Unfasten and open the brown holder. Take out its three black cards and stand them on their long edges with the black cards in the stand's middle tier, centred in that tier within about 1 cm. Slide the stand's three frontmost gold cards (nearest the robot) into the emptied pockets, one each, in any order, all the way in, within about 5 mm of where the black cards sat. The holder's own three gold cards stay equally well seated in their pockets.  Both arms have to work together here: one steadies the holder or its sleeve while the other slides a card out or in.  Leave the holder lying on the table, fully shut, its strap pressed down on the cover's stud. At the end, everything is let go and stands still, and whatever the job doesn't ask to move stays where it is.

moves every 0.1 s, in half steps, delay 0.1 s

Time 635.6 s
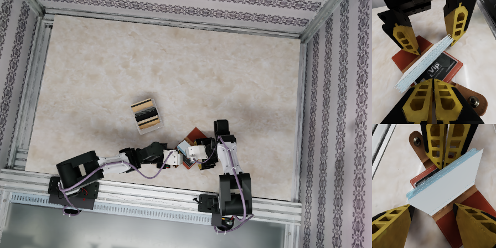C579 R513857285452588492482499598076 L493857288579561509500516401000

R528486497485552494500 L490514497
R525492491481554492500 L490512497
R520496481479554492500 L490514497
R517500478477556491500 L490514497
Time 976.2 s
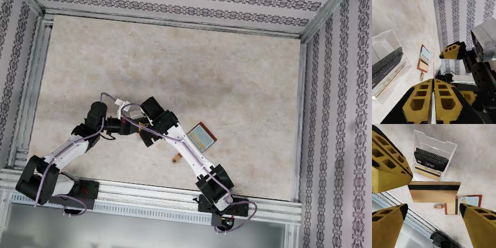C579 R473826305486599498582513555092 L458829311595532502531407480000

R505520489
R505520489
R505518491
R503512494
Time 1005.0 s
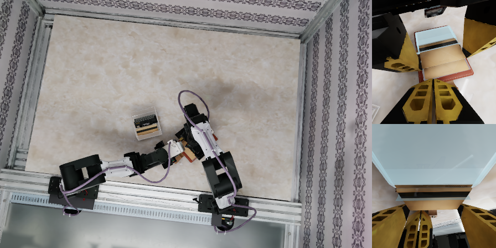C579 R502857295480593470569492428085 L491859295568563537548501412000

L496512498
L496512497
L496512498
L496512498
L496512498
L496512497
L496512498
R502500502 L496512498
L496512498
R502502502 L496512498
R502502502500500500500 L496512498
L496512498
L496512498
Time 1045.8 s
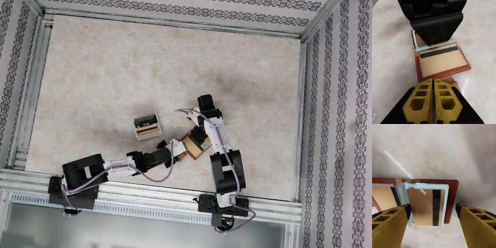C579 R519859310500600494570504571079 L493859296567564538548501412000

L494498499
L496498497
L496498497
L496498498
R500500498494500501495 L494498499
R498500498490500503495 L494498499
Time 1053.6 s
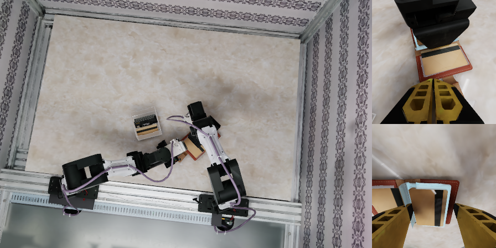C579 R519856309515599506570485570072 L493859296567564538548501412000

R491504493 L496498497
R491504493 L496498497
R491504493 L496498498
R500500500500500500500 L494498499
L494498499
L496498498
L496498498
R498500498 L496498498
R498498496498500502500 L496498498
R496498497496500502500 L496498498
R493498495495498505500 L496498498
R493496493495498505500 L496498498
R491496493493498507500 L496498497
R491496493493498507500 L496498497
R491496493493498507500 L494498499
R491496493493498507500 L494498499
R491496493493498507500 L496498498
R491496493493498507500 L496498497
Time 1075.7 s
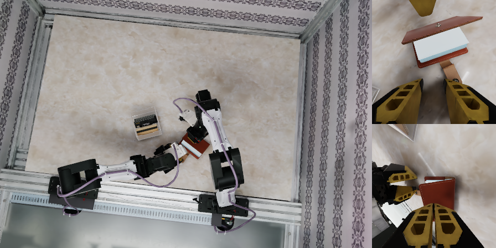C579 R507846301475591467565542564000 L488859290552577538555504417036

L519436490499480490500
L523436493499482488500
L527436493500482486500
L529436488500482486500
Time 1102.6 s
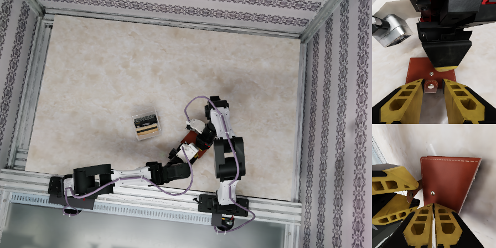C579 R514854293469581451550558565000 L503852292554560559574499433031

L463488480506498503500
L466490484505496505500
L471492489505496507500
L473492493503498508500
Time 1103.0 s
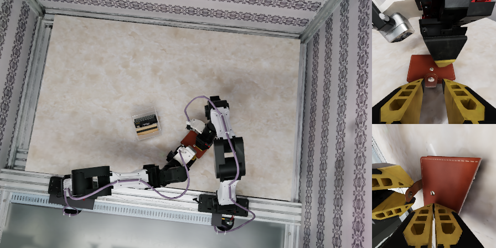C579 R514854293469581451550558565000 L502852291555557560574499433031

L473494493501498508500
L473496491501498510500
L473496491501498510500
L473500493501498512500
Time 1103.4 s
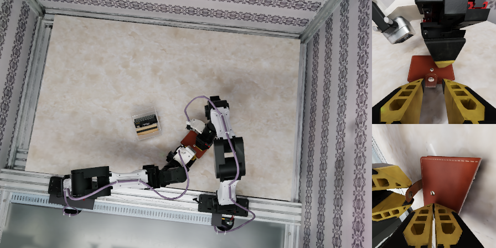C579 R514854293469581451550558565000 L502850290556556561575498433031

L473510497500498514500
L476520501500498514500
L480524500500500514500
L486518500499500510500
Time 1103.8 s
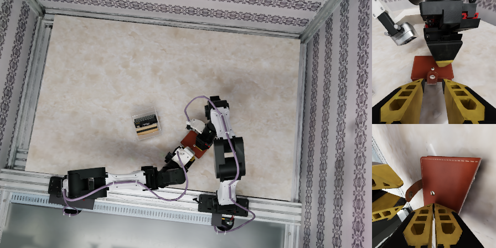C579 R514854293469581451550558565000 L500849290555556562575500434031

L494510501
L498504500
hold
hold
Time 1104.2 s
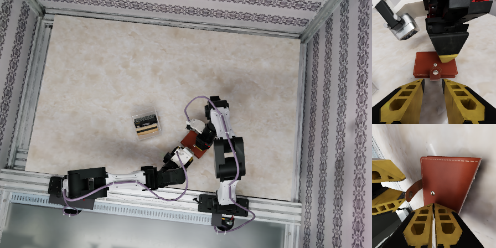C579 R514854293469581451550558565000 L498851289553559562575502434031

hold
R500490504 L500508496500500498495
R501482506 L497518490500500498495
R504478516507498495500 L492526487500500498490
R507474525511498491500 L496528482500500498490
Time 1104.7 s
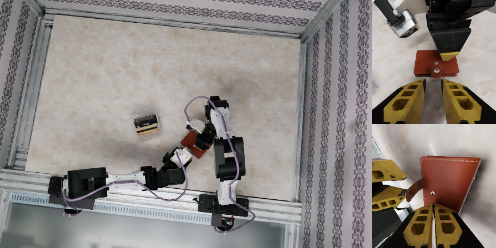C579 R514854293469581451550558565000 L497852289552559562575503434025

R511476541518498486500 L503520488500500496490
R514478553526498481500 L507512493501500494491
R515480555528498481500 L506512499501500494493
R510480547526498485500 L506512499502500496495
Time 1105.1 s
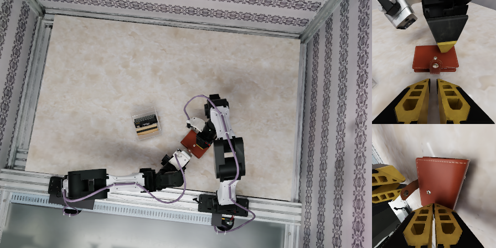C579 R515854295473584452552554566000 L496853287552559561575503433009

R508480553529498486500 L506512499500500496495
R511480559531498486500 L508512499
R512480565535498486500 L506512497
R512480567537498486500 L502514498
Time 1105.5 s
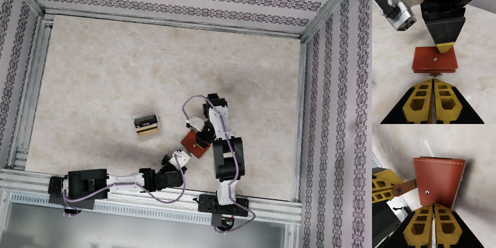C579 R515854296477585453554552567000 L497853287553558561575502434000

R512480569539498485500 L500512498
R513480575541498485500 L500506498
R513480573539498487500
R510480569537498489500
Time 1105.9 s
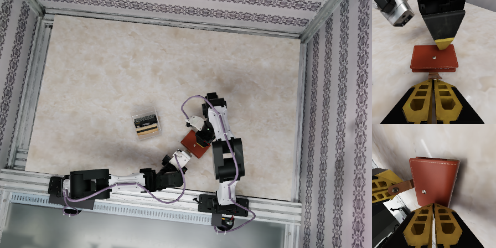C579 R516854297480587455555548568000 L497855287553558561575502434000

R508480564533498492500
R507480562533498492500
R507480562533498492500
R507480562533498492500
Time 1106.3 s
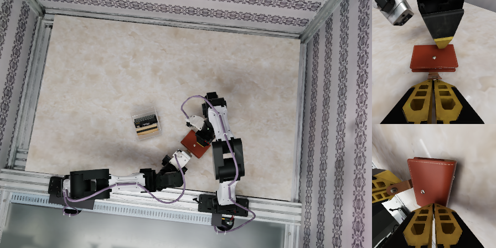C579 R516854298481588456556546569000 L497855287553558561575501434000

R504480554528500495500
R501482540520500498500
R497484525514500500500
R496482498
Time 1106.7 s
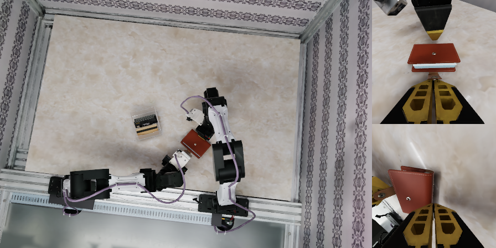C579 R518854306486594470557533576000 L497855287553558561575501434000

R496486484
R496492480492500503500
R496496480490500501500
R496498480490500501500
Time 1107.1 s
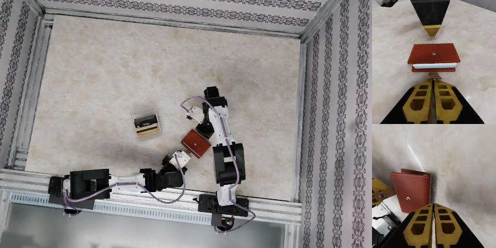C579 R518852308486595474557530577000 L497855287553558561575501434000

R496498480490500501500
R496498484492500503500
R497500488494502503500
R497500492
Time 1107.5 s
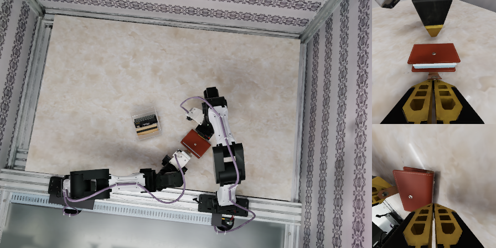C579 R518852306486595471557532576000 L497855287553558561575501434000

R498502496
R498502496
hold
hold
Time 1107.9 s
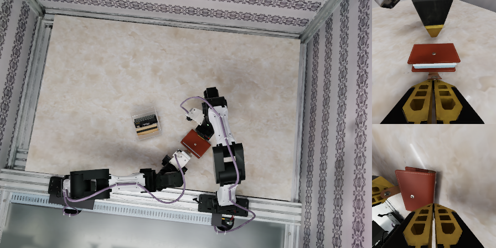C579 R517851306485594470557533576000 L497855287553558561575501434000

hold
hold
hold
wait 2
R500506502
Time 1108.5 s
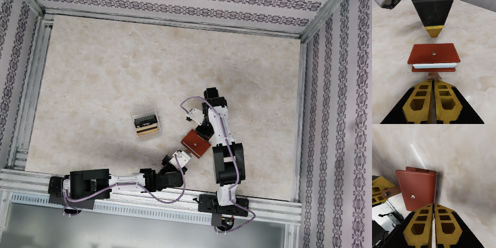C579 R517852305485594470557534575000 L497855287553558561575501434000

R500512502
R500516502
R498520504
R497522510502498500500
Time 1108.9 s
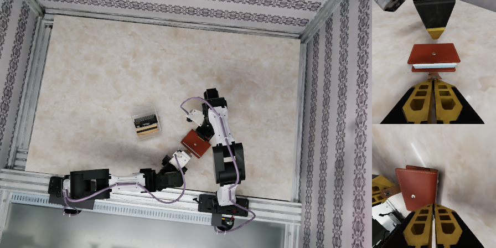C579 R517852304485594468557535575000 L497855287553558561575501434000

R498526514
R498530514
R496534515
R497532512
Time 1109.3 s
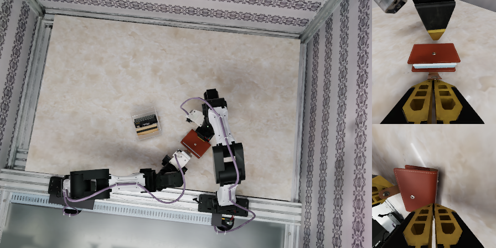C579 R517853304485594469557534575000 L497855287553558561575502434000

R497528512
R497524512
R497522512
R497522510
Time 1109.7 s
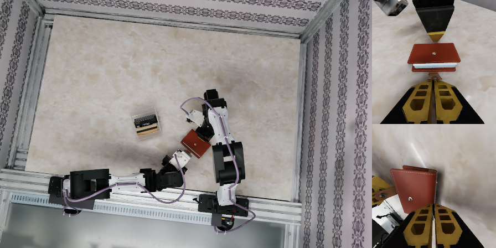C579 R517854304485594469557534575000 L497855287553558561575502434000

R497522510
R497518508
R497514506
R500500500500500500500
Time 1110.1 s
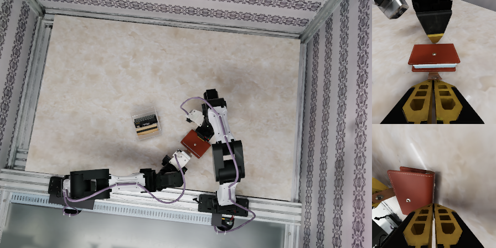C579 R517856305485594469557534575000 L497855287553558561575502434000

hold
R500498500
R502496502
R502494502
R502494502
R504492502
R504490502
R504488503
R506486503
R506484503
R506484503
R506482503
R508480503
R509480507
R510480513
R508484513502498502500
R509488511
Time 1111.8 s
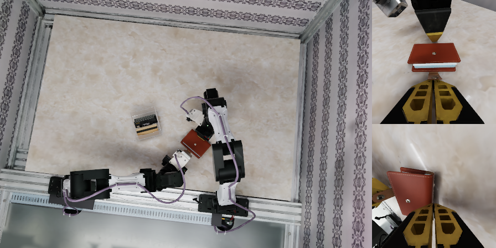C579 R517855306485594469557534575000 L497855287553558561575502434000

R509492505
R507496505
R504496503
R502494502
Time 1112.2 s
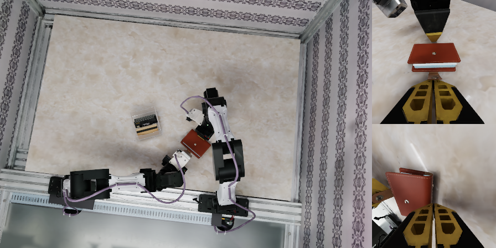C579 R517855306485594469556534575000 L497855287553558561575502434000

R502492500
R500492496
R502492496
R502492498
R502490500
R502490500
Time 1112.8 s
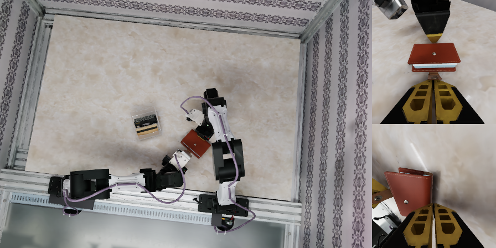C579 R517856306485594468556534575000 L497855287553558561575502434000

R502490500
R502488500
R502490500
R502490500
R502490498
R500490498
R500490498
R500492500
R500494498
R500496498
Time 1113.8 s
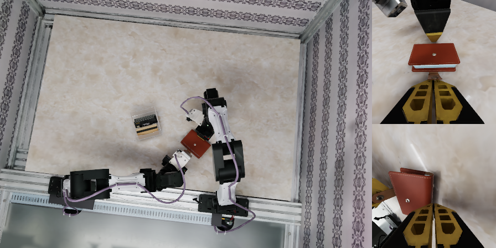C579 R517855306484594469556534575000 L497855287553558561575502434000

hold
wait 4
L502496504
L507494507
L509490509
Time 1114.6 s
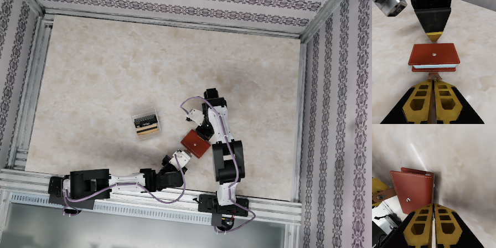C579 R517855305484594469556534575000 L497855287553558561575502434000

L510490513
L508490515
L508494513
L508494515
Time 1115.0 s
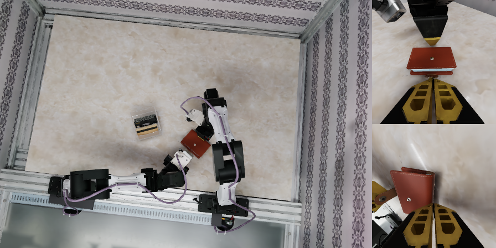C579 R517855305484594469556534575000 L499853287554558561575501434000

L508494519
L506498519
L507500521
L507502521
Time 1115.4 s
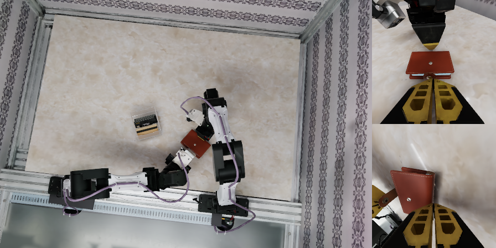C579 R517855305484594469556534575000 L501851288554557561575500434000

L504502520
L504502520
L507504521
L509506523
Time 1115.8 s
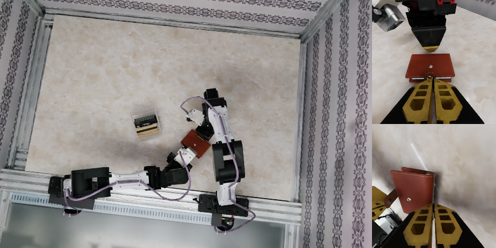C579 R517855305484594469556534575000 L502851290554557562575501434000

L509508525
L506508519
L502506516
L500506514
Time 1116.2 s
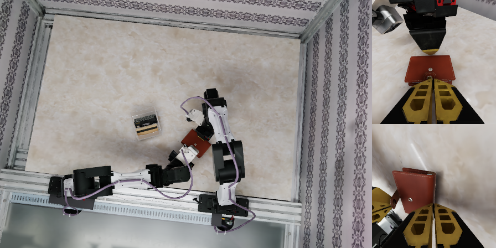C579 R517855305484594469556534575000 L504851291554557561575501433000

L498506514
L498506514
L498506514
L497506512
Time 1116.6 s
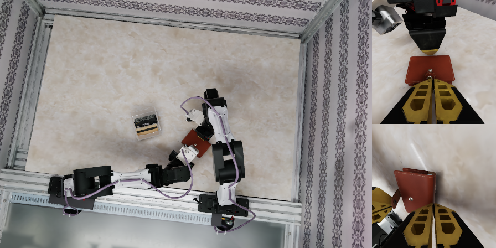C579 R517855305484594469556534575000 L504851291554558561574501433000

L497506510
L495504509
L495504507
L495504507
